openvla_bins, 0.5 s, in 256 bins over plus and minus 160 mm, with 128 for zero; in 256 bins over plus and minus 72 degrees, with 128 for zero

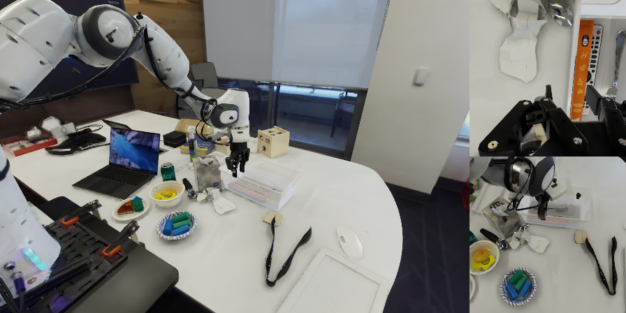R 16 68 972, 1 90 44, 61 -35 71, 48. Camera 642, -2 -89 -45

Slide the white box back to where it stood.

128 137 133 128 128 128 11
